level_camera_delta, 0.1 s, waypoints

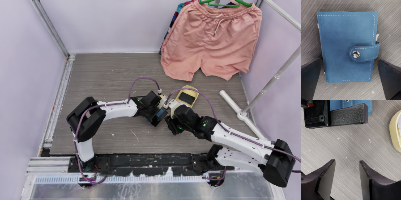R 98 853 346, -47 73 50, 74 1 67, 41. L -5 930 425, 35 88 33, 69 0 -72, 90. Camera 949, -1 87 50, 100 2 0

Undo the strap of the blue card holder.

R497493505502501501499 L503503497500503500501
